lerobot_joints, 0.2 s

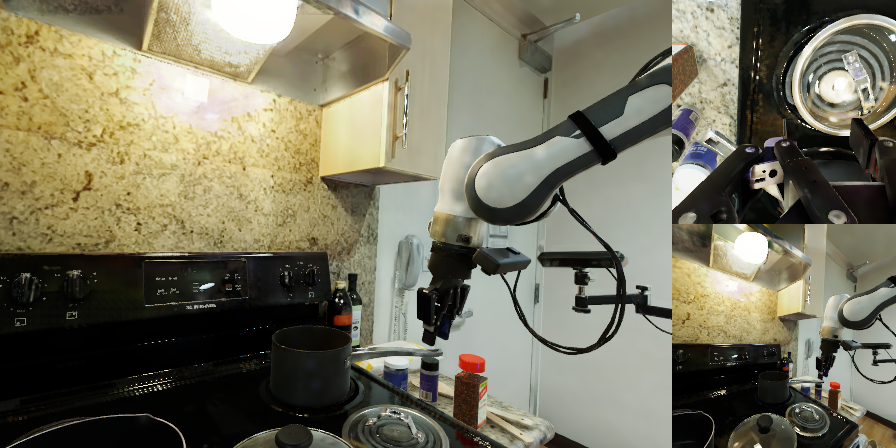R joints -19 -20 6 -141 0 131 6, 463 -114 235, 15 -7 -99, 32 95 -2, 44. Camera 344 513 418, 47 -88 1, -88 -47 5
{"j1.pos": -18.8, "j2.pos": -19.8, "j3.pos": 5.6, "j4.pos": -140.5, "j5.pos": 0.1, "j6.pos": 130.8, "j7.pos": 5.8, "grip.pos": 51}

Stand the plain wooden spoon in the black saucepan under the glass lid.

{"j1.pos": -20.8, "j2.pos": -22.5, "j3.pos": 1.6, "j4.pos": -142.8, "j5.pos": 0.7, "j6.pos": 130.6, "j7.pos": 1.8, "grip.pos": 51}
